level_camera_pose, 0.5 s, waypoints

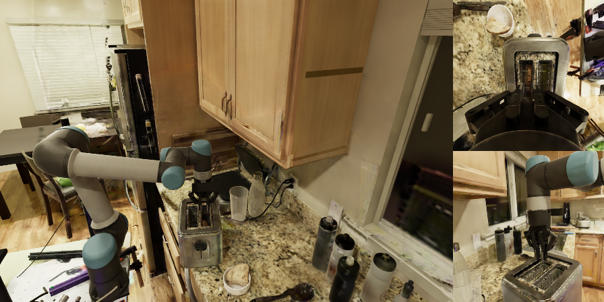R -97 681 893, -1 100 0, -99 -1 -12, 19. Camera 919, 0 42 91, 100 0 0
R476670473499600500401499488019

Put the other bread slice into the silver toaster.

R503671447517597484415506447019
